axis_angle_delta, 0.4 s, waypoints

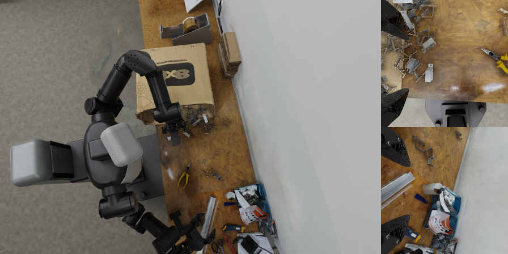R 378 -451 179, 76 30 -57, 36 -93 -2, 92. L 307 97 175, -2 -4 -100, -100 7 1, 92. Camera 335 -191 1377, 6 24 -97, 97 -26 0

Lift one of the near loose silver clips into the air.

left position: 0.4 0.8 -0.3; rotation: 0.90 -0.21 -0.37 2.7
